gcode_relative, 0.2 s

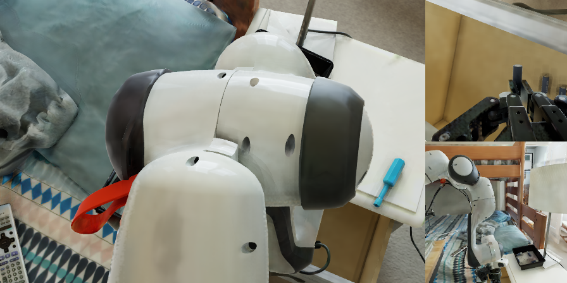R 455 -45 66, 9 -43 -90, -26 86 -44, 10. Camera 135 13 1123, 38 15 -91, 36 -93 0

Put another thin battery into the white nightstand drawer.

G91 G1 X-0.2 Y0.2 Z-17.9 A0.0 B0.0 C0.0 S0.0
